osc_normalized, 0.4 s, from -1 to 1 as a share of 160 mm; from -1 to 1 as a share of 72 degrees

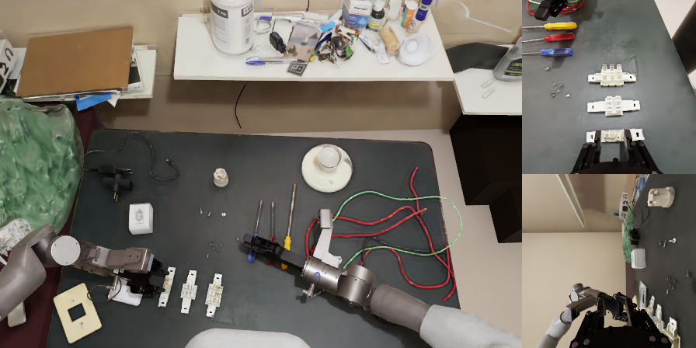R 368 -1 132, 42 91 0, 0 0 -100, 31. L 296 209 66, -12 -67 -73, -98 18 0, 33. Camera 48 -16 1198, 42 -1 -91, -2 -100 0

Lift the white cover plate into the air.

[0.000, 0.000, 0.000, 0.000, 0.000, 0.000, 0.10, 0.248, 0.232, -0.084, 0.093, -0.023, -0.037, 0.55]
